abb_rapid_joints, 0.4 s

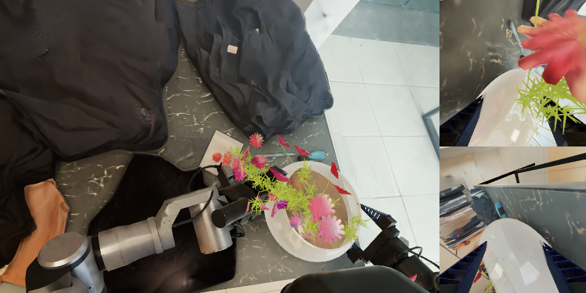R joints 41 -34 -38 -114 -113 49 -47, 260 -430 72, 85 21 -48, -53 26 -81, 94. L joints -51 21 -59 -101 32 38 -38, 358 -223 71, 35 -80 -48, 52 -25 81, 94. Camera 161 196 851, 35 -31 -88, -12 -95 29
T_ROB_R: MoveAbsJ [41.2,-33.6,-37.8,-113.9,-113.5,48.9,-46.9], vmax, fine, tool0;
T_ROB_R: g_MoveTo 94.0;
T_ROB_L: MoveAbsJ [-51.0,21.3,-59.0,-100.7,32.4,37.7,-38.2], vmax, fine, tool0;
T_ROB_L: g_MoveTo 94.3;

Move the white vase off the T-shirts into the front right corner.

T_ROB_R: MoveAbsJ [41.9,-33.9,-39.9,-112.3,-115.4,51.0,-48.5], vmax, fine, tool0;
T_ROB_R: g_MoveTo 103.4;
T_ROB_L: MoveAbsJ [-51.5,25.1,-58.2,-104.2,35.4,38.3,-38.2], vmax, fine, tool0;
T_ROB_L: g_MoveTo 103.4;
